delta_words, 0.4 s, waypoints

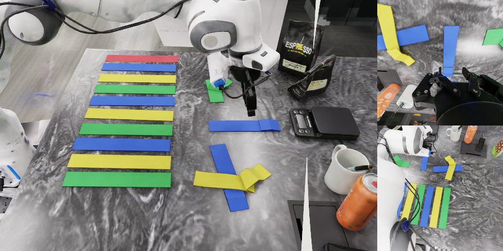R 193 626 729, 20 98 0, -1 1 100, 67. Camera 711, 1 70 72, 100 -1 0

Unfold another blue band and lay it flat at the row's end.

R left 13 up 2 tipaway 0 open 1
